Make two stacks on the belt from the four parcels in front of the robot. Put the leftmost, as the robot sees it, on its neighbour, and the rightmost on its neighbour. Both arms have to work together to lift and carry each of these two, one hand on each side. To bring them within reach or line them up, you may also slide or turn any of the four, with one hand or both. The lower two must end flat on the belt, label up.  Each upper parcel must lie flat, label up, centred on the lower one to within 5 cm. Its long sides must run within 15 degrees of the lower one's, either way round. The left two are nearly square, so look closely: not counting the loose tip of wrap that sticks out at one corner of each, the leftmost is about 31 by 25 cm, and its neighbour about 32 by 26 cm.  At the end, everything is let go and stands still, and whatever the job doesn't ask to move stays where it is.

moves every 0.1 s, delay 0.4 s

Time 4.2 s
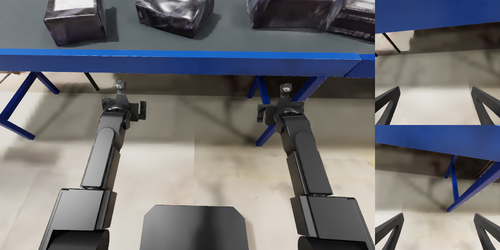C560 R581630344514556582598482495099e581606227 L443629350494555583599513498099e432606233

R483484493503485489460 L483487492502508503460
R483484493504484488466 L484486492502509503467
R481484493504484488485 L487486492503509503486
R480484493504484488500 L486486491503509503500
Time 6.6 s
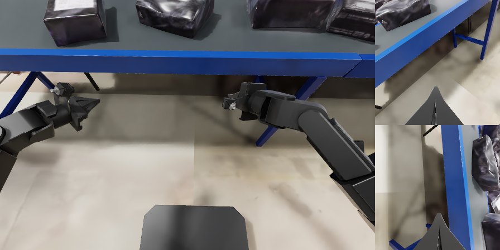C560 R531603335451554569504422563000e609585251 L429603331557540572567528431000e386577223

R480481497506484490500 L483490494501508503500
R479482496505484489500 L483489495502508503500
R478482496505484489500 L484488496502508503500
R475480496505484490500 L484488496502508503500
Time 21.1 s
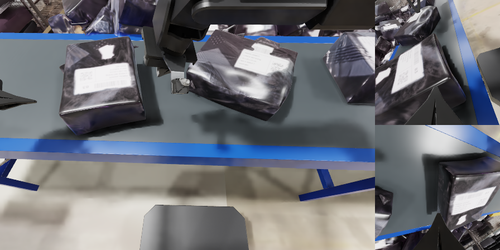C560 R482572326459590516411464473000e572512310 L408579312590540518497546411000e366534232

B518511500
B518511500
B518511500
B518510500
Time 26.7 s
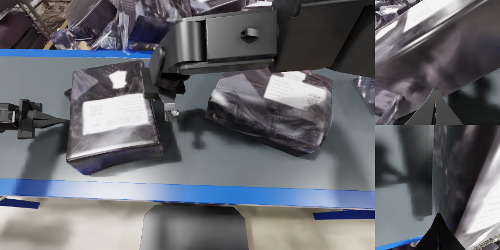C560 R475595325459590515411464471000e564526311 L414602312589541519498546411000e371548235

R474496476498493505500 L525494500503505494500
R474496476498493505500 L525494500503505494500
R474497476498493505500 L525494500503504494500
R474497476498493505500 L525494501503504494500
R472494475498493506500 L526491501504505494500
R471491475498492507500 L528488502504506493500
R471482476499492507500 L528478502505506493500
R471472477499492507500 L528468502505506493500
R472455478499491507500 L528452501506507493500
R472441477499491507500 L526440500506507494500
R472434478501491508500 L525436500506507495500
R472437477501491507500 L524438498506507495500
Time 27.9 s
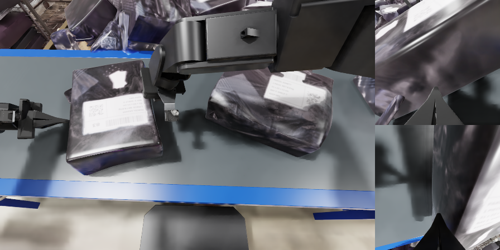C560 R476595325459590515411465471000e564524311 L414601312589541519499545411000e370546235

R474440476500491506500 L525441497506507495500
R474440477500491506500 L524442496505507495500
R474444478501491506500 L523445496505507496500
R474450478501491506500 L522451496506507496500
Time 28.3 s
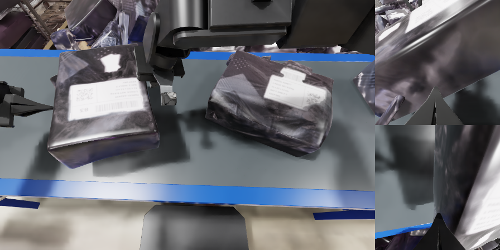C560 R475580326459590515411465472000e565516311 L414585313589541520499545411000e368539233

R474463476500491506500 L523464495505507496500
R474472475500491506500 L523473495504507496500
R474482475499491505500 L523482495504507495500
R474485475499491505500 L524486495504507494500
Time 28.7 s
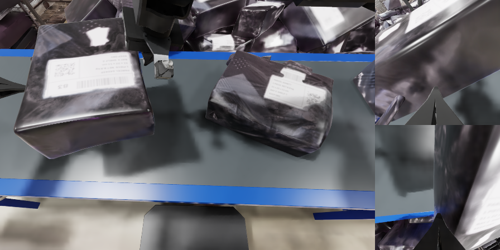C560 R475563327459590515411465472000e566505310 L414567313589541520499545411000e366532232

R474487475499491505500 L524488494504507494500
R473488475499491505500 L524488494504507495500
R473488475499491505500 L524488494504508495500
R473487475499491505500 L524488494503508494500
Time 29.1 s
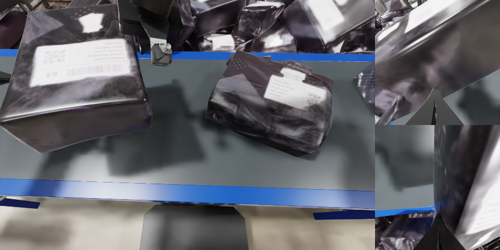C560 R475557327459590516411464472000e566501309 L414562313589541521499546411000e366530232

R473488475499491505500 L523489494503507495500
R473488475500491505500 L523490494504507495500e500502502
R473488475500491505500 L523490494504507494500
R472488474499490505500 L523491492502507495500
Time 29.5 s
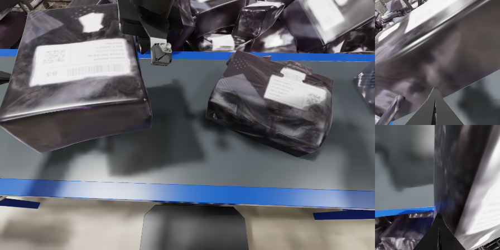C560 R475557327459590516411465472000e566501309 L414562313589541520499546411000e366530232

R473488475499490505500 L524491493502507495500
R473487475500491506500 L524491493503507495500
R473487476500491506500 L524491493503508494500
R473488475499491505500 L524491493503508494500
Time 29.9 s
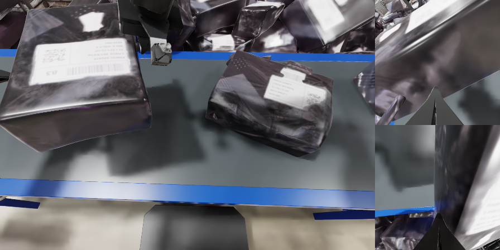C560 R476557327460590516411465472000e566501309 L414561314589541521499547412000e366529232

R473488474499490505500 L523491493503507495500
R473488475499490505500 L523491494503507495500
R473488475499491506500 L523492493503507495500
R473488476500491506500 L524492493503507495500
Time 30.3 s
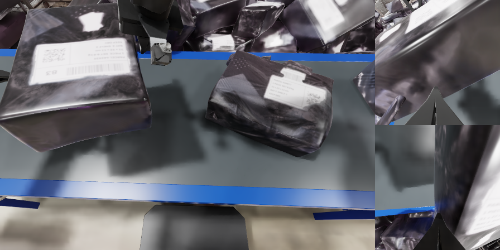C560 R475557327460590516411465472000e566501309 L414561313589541521499547412000e366529232

R473488475499491505500 L524492493502507495500
R473488475499491505500 L524492493502507495500
R473488475499491505500 L524491493503507495500
R473488476500491506500 L524491494503507494500
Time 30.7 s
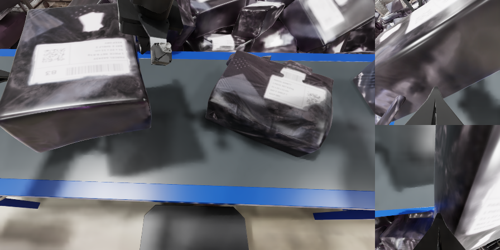C560 R475557327459590516411465472000e566501309 L414561314589541521499547412000e366529232

R473488476500491506500 L523491493503508494500
R473488475499490505500 L523491493503508494500
R473488474499490505500 L523491495503507495500
R473488476500491506500 L523491495503507495500
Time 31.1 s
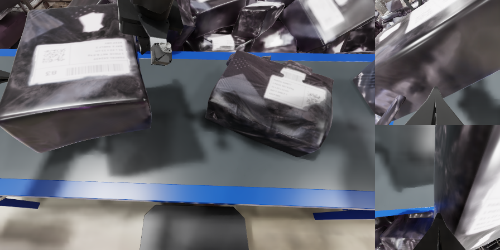C560 R475557327460590516411465472000e566501309 L414561313589541521499547412000e366529232

R473488476500491506500 L523491495503507495500
R473488475499491505500 L523491494503507495500
R473489475499490505500 L523491494503507495500
R473489475499490505500 L523492494503507495500
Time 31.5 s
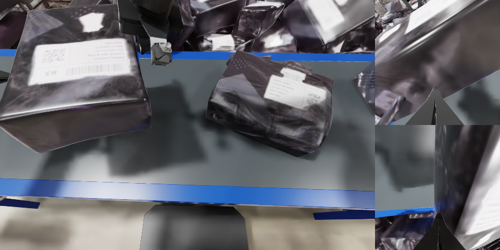C560 R475557327460590516411465472000e566501309 L414561313589541520499547412000e366529232

R473488476500491505500 L523492494503507495500 B502497500
R473488476500491506500 L523492494503507495500 B502492500
R473488475500491506500 L523492494503507495500 B503487500
R473488475499491505500 L523492494503507495500 B503483500
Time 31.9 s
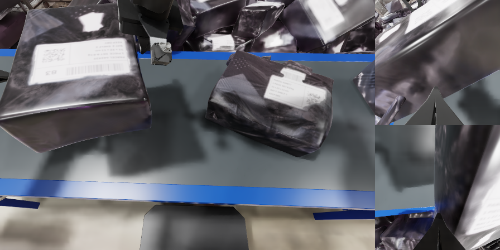C560 R476557327460590515411465472000e566501309 L414561313589541520499547412000e366529232

R473488474499490505500 L523492494503507495500 B504480499
R473488475499490505500 L523492494503507495500 B504479499
R473488475500491505500 L523492494503507495500 B504479500
R473488476500491506500 L523492494503507495500 B504479500
R473488475499491506500 L523492494503507495500 B504479500
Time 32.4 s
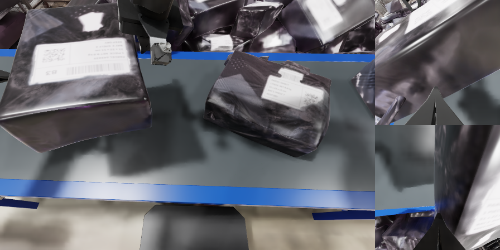C560 R475557327460590516411465472000e566501309 L414561313589541520499547412000e366529232

R473489475499490505500 L523492494503507495500 B504479500
R473489475499490505500 L523492494503507495500 B504479500
R473488476500491506500 L523492494503507495500 B504479500
R473488476500491506500 L523492494503507495500 B504479500
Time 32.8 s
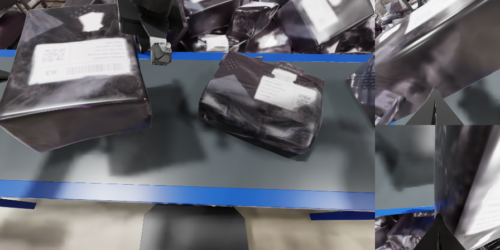C560 R475557327460590516411465472000e566500309 L414561313589541520499547412000e366529232

R473488475499491505500 L523492494503507495500 B504479500
R473488474499490505500 L523492494503507494500 B504479500
R473488475499491506500 L523492494502507495500 B504480500
R473488476500491506500 L523492493502507495500 B504480500
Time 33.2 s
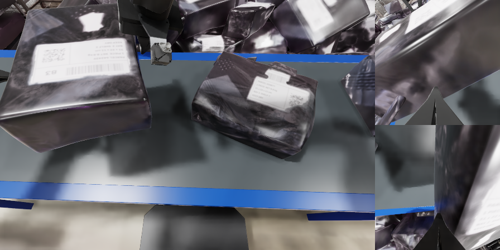C560 R475557327460590516411465472000e566500309 L414561313589541521499547412000e366529232

R473488475499491505500 L523492494503507494500 B504480500
R473488475499491505500 L523492494503507494500 B504479500
R473488475499490506500 L523493494503507495500 B504479500
R473488475499490506500 L523493494503507495500 B504479500
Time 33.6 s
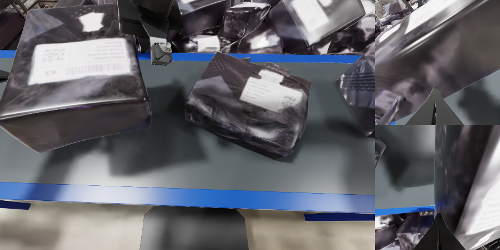C560 R475557327460590516411465472000e566500309 L414561313589541520499547412000e366529232

R473488475499491505500 L523493494502507495500 B503479500
R473488476500491505500 L524493493502507495500 B503479500
R473488475500491506500 L523492494503507494500 B503479500
R473488475500491506500 L523492494503507494500 B504479500
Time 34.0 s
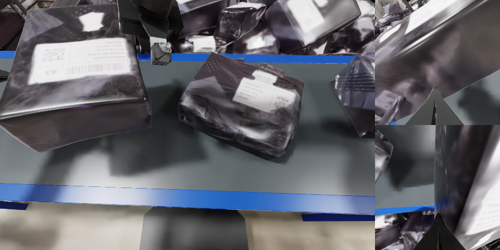C560 R475557327460590516411465472000e566500309 L414561313589541520499547412000e365529232

R473489474499490505500 L523493493502507494500 B504479500
R473489474499490505500 L523494493502507495500 B504479500
R473489474499490505500 L523494494502507495500 B504479500
R473489475499490506500 L523493494503507495500 B504479500
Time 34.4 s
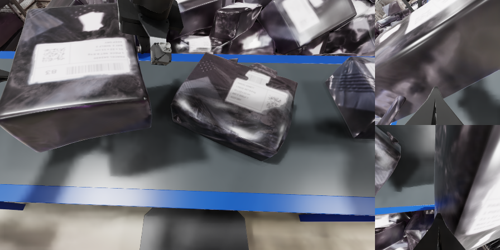C560 R475557327460590516411465472000e566500309 L414561313589541521499547412000e366529232

R473488475499491506500 L523492494503507495500 B504480500
R473488476500491505500 L523493494503507495500 B504480500
R473488475499490506500 L523493494503507495500 B504480500
R473489475499490506500 L523493494503507495500 B504479500
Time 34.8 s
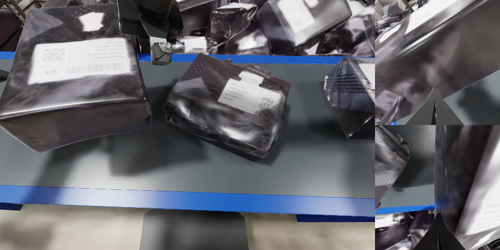C560 R476557327460590516411465472000e566500309 L414561313589541520499547412000e366529232

R473488476500491506500 L523493494503507495500 B504479500
R473488476500491505500 L524493494502507494500 B504479500
R473489475499491505500 L524493494502507494500 B504479500
R473489475499490505500 L524493494503507494500 B504479500
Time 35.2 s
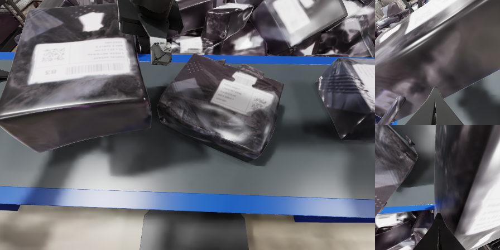C560 R475557327460590516411465472000e566500309 L414561313589541520499547412000e366529232

R473488475499491505500 L523492494503507494500 B504479500
R473488476500491506500 L524493494503507494500 B504479500
R473488475500491506500 L524493494502507495500 B504479500
R473489475499490505500 L524493493502507495500 B504479500
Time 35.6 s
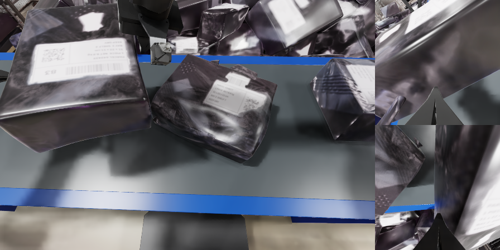C560 R475557327460590516411465472000e566500309 L414561313589541520498547412000e366529232

R473489474499490505500 L524492494503507494500 B504480500
R474489476500491505500 L524492494503507494500 B504480500
R474489476500491505500 L524492494503507494500 B504480500
R473489475499491505500 L524492493503507494500 B504479500
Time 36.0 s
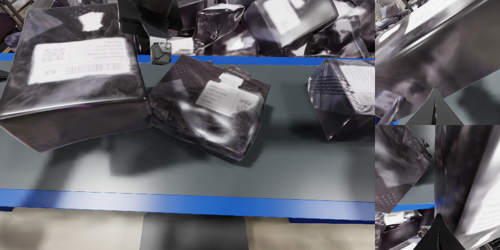C560 R475557327459590516411465472000e566500309 L414561313589542520498547412000e365529232

R473489475499491505500 L524492493503507494500 B504479500
R473489475499491505500 L524492493502507494500 B504479500
R473489475500491505500 L524491494503507494500 B504479500
R473489475499491505500 L524491494503507494500 B504479500
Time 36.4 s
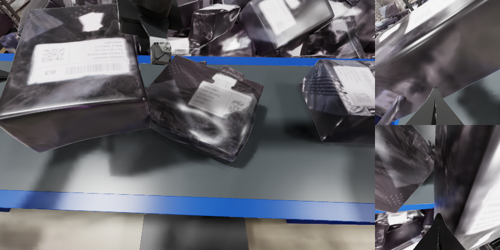C560 R475557327459590516411465472000e566500309 L414561314589541521499547412000e366529232

R473489475499490505500 L524491494503507494500 B503479500
R473489475499490506500 L524491494503507494500 B503479500
R473489476500491506500 L524491494503507494500 B503479500
R473488476500491505500 L524491494503507494500 B504479500
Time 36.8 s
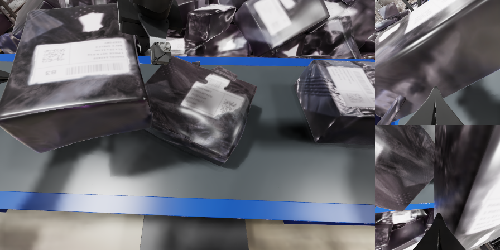C560 R475557327460590516411465472000e566500309 L414561313589541521499547412000e366529232

R473489475499491505500 L524491494503507494500 B504480500
R473489475499490505500 L524491494503507494500 B504480500
R473489475499490505500 L524491494503507494500 B504480500
R473488476500491506500 L524491494503507494500 B504479500
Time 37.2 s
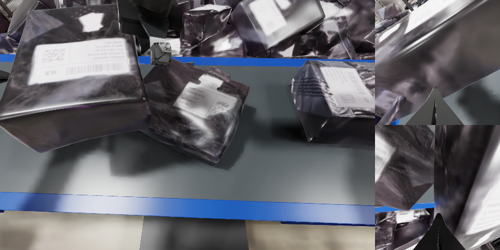C560 R475557327460590516411465472000e566500309 L414561313589541521499547412000e365529232

R473488476500491506500 L524491494503507494500 B504479500
R473488475499491505500 L524491494503507494500 B504479500
R473489475499491505500 L524491494503507494500 B504479500
R473488475499491506500 L524491494503507494500 B504479500
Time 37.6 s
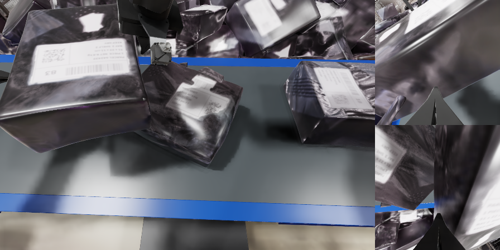C560 R475557327460590515411465472000e566500309 L414561313589541521499547412000e366529232

R473488475499490505500 L524491494503507494500 B504479500
R473488475499491505500 L524491494503507494500 B504479500
R473488476500491506500 L524491494503507494500 B504479500
R473488476500491506500 L524491494503507494500 B504479500
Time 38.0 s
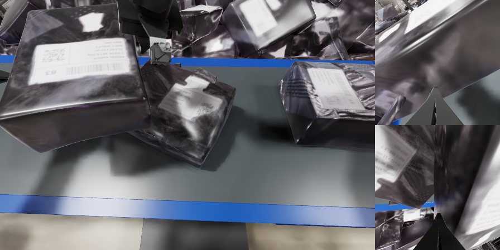C560 R475557327459590516411465472000e566500309 L414561313589541521499547412000e366529232

R473489475499491505500 L524491494503507494500 B504480500
R473489475499491505500 L524491494503507494500 B504480500
R473489475499490505500 L524491494503507494500 B504480500
R473489475499490505500 L524491494503507494500 B504479500
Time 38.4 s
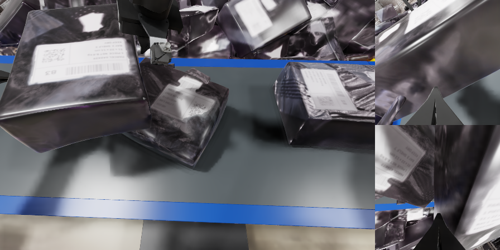C560 R475557327460590516411465472000e566500309 L414561313589541521499547412000e365529232

R473489476500491505500 L524491494503507494500 B504479500
R473488476500491506500 L524491494503507494500 B504479500
R473488476500491506500 L524491494503507494500 B504479500
R473488475499491505500 L524491494503507494500 B504479500
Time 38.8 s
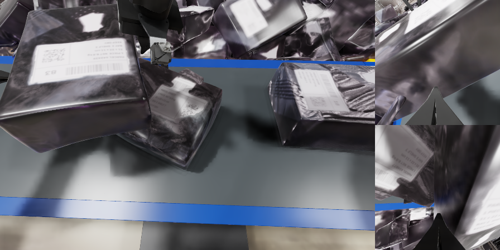C560 R475557327460590515411465472000e566500309 L414561313589541521499547412000e366529232

R473489475499491505500 L524491494503507494500 B504479500
R473489475499491505500 L524491494503507494500 B504479500
R473489475499491505500 L524491494503507494500 B504479500
R473488475499491505500 L524491494503507494500 B503479500
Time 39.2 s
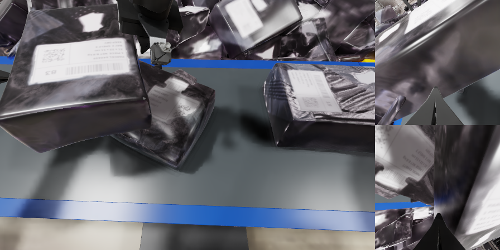C560 R475557327459590516411465472000e566500309 L414561313589541521499547412000e366529232

R473489475499490505500 L524491494503507494500 B503480500
R473489475499491505500 L524491494503507494500 B503480500
R473488476500491506500 L524491494503507494500 B503485500
R473488476500491506500 L524491494503507494500 B503489500
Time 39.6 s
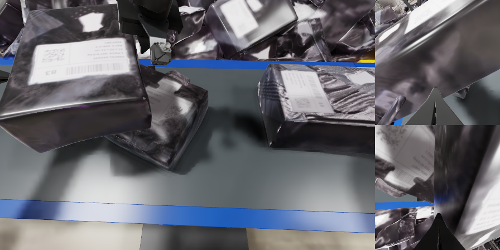C560 R475557327459590516411465472000e566500309 L414561313589541521499547412000e365529232

R473489475499491505500 L524491494503507494500 B502494500
R473489475499491505500 L524491494503507494500
R473489475499491505500 L524491494503507494500
R473489475499491505500 L524491494503507494500
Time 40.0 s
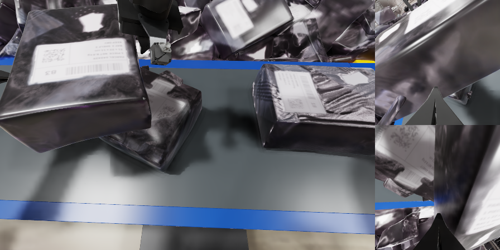C560 R475557327460590516411465472000e565500309 L414561313589541521499547412000e365529232

R474489475499490505500 L524491493503507494500
R475489476499489505500 L524491493503506494500
R476489480500488505500 L525490492503505494500
R479488483500487505500 L525489491503504494500
R482489485500487505500 L526488489504503494500
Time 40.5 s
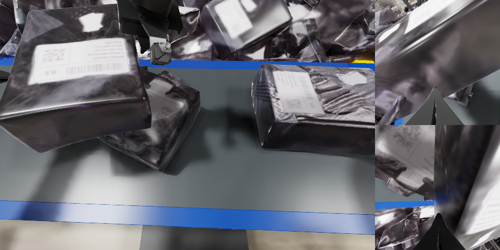C560 R475557327460590516411465472000e566500309 L414561313589541521499547412000e365529231

R484490487500487504500 L526489488504503495500
R484492487500486504500 L526489488503503496500
R484492489501487503500 L527487489503502496500e499486492
R484492488501487503500 L527487489503502495500e499485492
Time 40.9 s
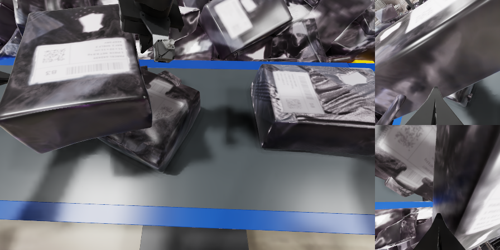C560 R476557327458590513413464468000e567499309 L414562313588541524503546411000e365528230

R482492486500487503500 L526488486503503496500
R483493487500487504500 L527488489504502496500
R483493487500486504500 L527487489503502496500
R483493487500486503500 L528484489504501495500
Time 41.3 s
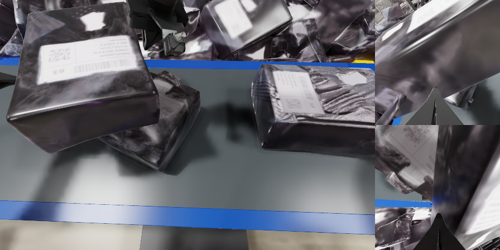C560 R477557330457590509416464460000e569497308 L417562312587540530509546412000e365524226

R482493487500486503500 L529485489504500494500
R482494486499486503500 L529487488504500494500
R482494485499485503500 L529485489504501495500
R481494485499485503500 L529486489505501495500
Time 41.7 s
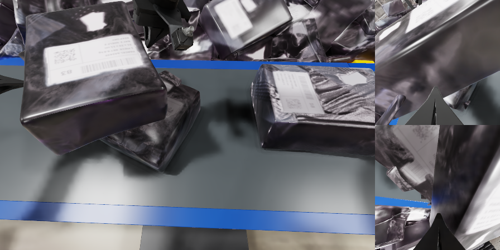C560 R478557332456590504421463451000e570496308 L419562310584542535514546412000e365523223

R481495484499484503500 L529486489505500495500
R480496484499484503500 L529486488504499494500
R480497483499484503500 L530486488504499495500
R479497483499483503500 L530486489505498496500
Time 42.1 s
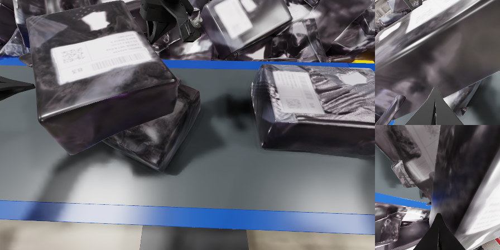C560 R479557335456590500425464445000e570496307 L423562308582541540520545413000e365528218

R478498483498483503500 L530487489505498496500
R477500482498483503500 L529487489504498495500
R475504481498483503500 L529488489504498495500
R474505480497483502500 L528489491504498496500
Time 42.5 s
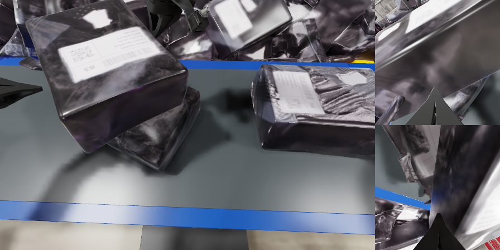C560 R481556339457590496432464436000e570496307 L427563307579539548529545416000e366534214

R473506479497483502500 L529488491504497496500
R472506478497483502500 L529488492504497496500
R471507476497483502500 L529489491504498495500
R469506475497483503500 L528489491504498495500
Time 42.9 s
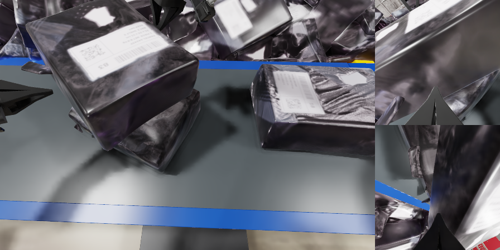C560 R483556344457590490441464427000e569497308 L433563305574538556538545419000e368539210

R469506473497483503500 L526488492504498496500
R468505472497484503500 L523487493504500496500
R468505470497485503500 L520487495504500496500
R467504470497486503500e475502501 L517487498504499496500
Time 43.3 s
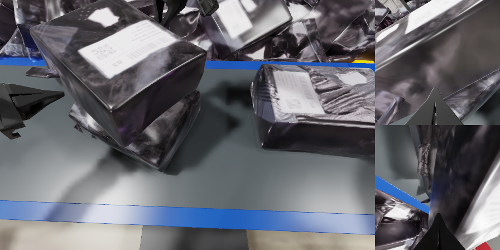C560 R483557348458590487448465422000e567499309 L438564304569537562545546423000e369543207

R468504470497485503500e475500501 L517486498505499496500
R468502468496486502500 L515485499505499497500
R467499467497487502500 L513484499506500497500
R466498467497487503500 L512484500506500497500
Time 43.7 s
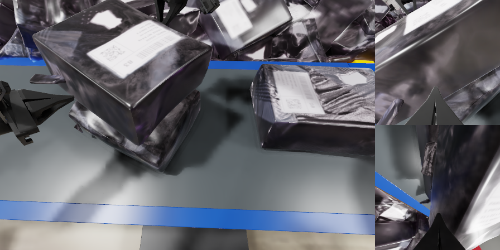C560 R484558350459590484453465419000e564501309 L443565303567537565549544425000e370545207

R466498466497487503500 L509485500505500497500
R466498465497488504500 L507485501505500498500e504510500
R466499464496488503500 L505485501505500498500e503508500
R467499463496488503500 L505485502505500497500
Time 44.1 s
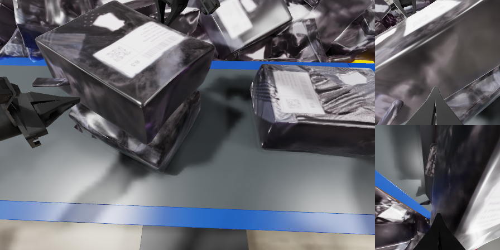C560 R484560351461590483456465417000e562501310 L446566302565536566551544426000e371548207

R466499464496489504500 L505485502505500497500
R467499463496489504500 L504485502505500497500
R467499463496488503500 L505485502505501497500
R467499463496488503500 L505485502505501498500
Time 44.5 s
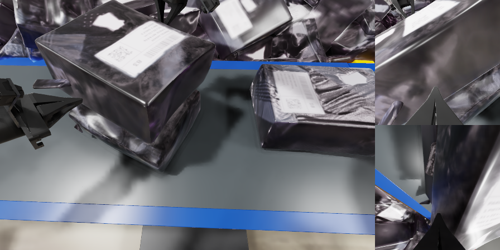C560 R484559352461590482457465417000e561501310 L447566302565536567551544426000e372550206

R467499463496489504500 L504485502505500498500
R467499463496489504500 L504486502505500498500
R467499463496488503500 L504485502505500498500
R467499462496488503500 L504486502505500498500
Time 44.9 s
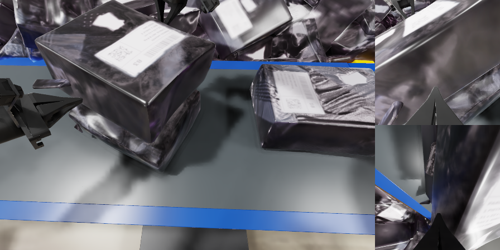C560 R484559352461590482457465417000e561501310 L447565302565536567551544426000e372550206

R467499463497488504500 L504486502505500498500
R467499463496488503500 L504486502505500498500
R467500464496487503500 L505486502505499497500
R466505465496485503500 L508491501505497497500
R464511466496485504500 L510497501505495498500
